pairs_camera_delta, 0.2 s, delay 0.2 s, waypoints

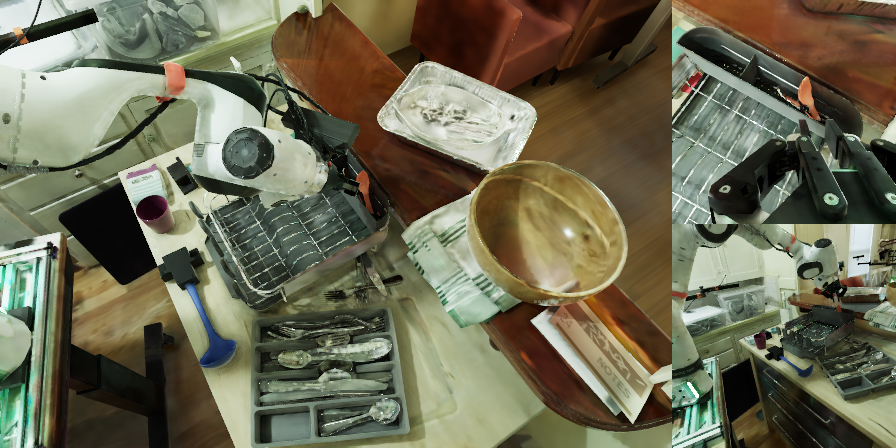R 13 -85 874, 38 1 92, 86 37 -36, 19. Camera 960, 1 -50 -86

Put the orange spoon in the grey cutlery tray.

position x=+12 y=-20 z=+16 rotation rx=+3.6 ry=+0.3 rz=+6.7 grip=-1
